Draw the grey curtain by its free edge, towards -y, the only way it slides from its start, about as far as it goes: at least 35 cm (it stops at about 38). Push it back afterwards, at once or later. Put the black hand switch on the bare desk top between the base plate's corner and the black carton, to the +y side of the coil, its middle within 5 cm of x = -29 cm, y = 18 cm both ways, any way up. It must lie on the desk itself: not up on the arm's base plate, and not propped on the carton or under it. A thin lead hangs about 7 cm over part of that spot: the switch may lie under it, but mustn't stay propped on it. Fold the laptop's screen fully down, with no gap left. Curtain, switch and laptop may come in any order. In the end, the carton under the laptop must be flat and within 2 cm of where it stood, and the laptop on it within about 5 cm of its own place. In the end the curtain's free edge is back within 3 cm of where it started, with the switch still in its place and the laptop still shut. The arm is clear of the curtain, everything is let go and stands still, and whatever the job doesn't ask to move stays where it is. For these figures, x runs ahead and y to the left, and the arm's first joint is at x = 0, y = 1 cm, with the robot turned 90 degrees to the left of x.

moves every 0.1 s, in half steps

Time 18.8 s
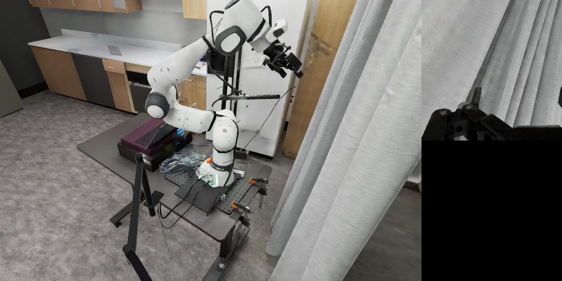C536 R578583460571571502465532588088e443614482

R473498576490482507500
R466502578489480509500
R460506588486478512500
R470500571490482507500
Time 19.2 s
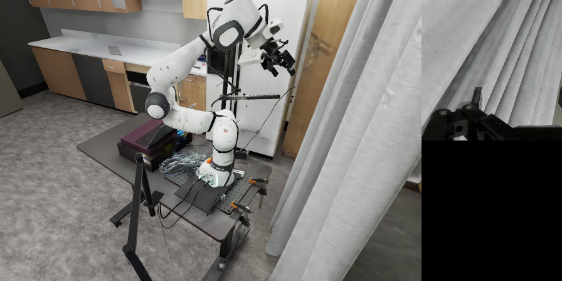C536 R572585471564576502455536582088e442615482

R465502571488482508500
R459506571486480509500
R449510581485478511500
R460502567490482507500
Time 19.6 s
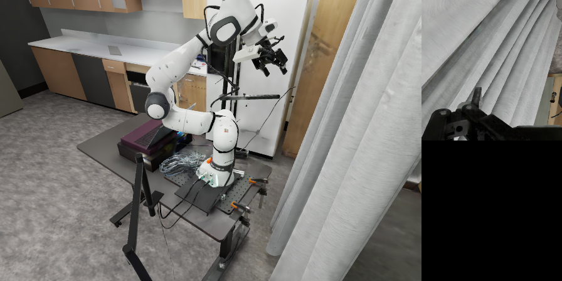C536 R566588481559581501446539575088e441617481

R456504565488482508500
R450508566486480509500
R442514574483478509500
R456508560489482506500
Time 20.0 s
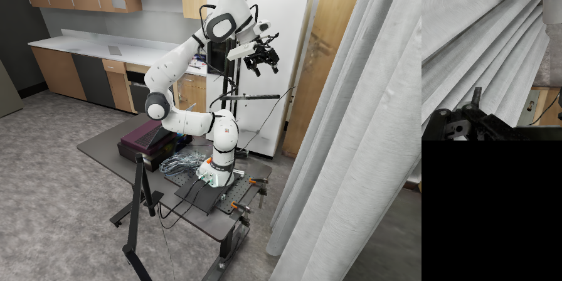C536 R559592489553585498437541567088e440619480

R451508559487482505500
R444512557486482506500
R440516562485480508500
R450510554487484505500
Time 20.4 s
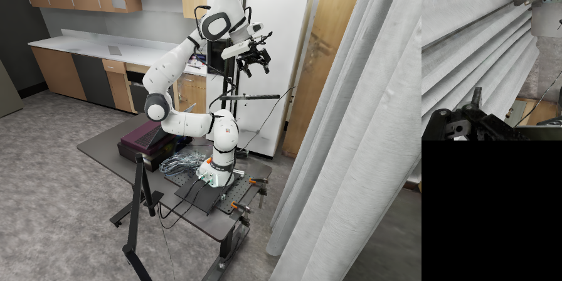C536 R551595496549587495430542558088e439621479

R454508547489484503500
R459506541492486503500e497508470
R462506538492486503500e500506467
R466502534493488502500
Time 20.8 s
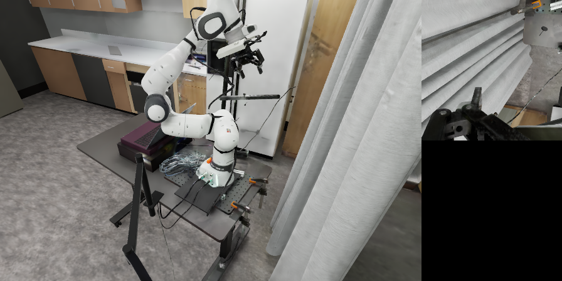C536 R545598501546588492426543551088e439623477

R471500531496490502500
R477498525497492500500
R481498523499494499500
R481498523499494499500e502500472
